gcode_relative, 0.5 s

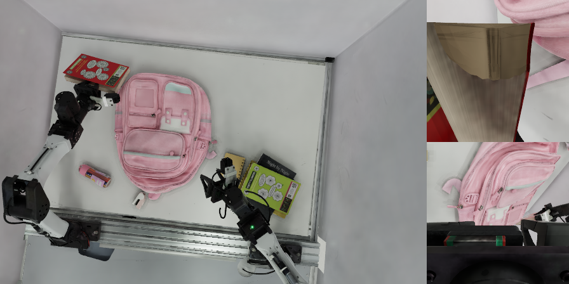R 281 -117 178, 48 64 -60, -30 76 57, 66. L 582 342 123, 87 -15 -48, -47 6 -88, 19. Camera 357 -126 1174, 4 1 -100, 10 -99 -1

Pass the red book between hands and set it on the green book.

T1 G91 G1 X7.1 Y12.2 Z2.1 A6.8 B2.4 C-1.6 S65.9
T2 G91 G1 X-27.5 Y-29.5 Z4.7 A-0.7 B-1.9 C-3.5 S0.0
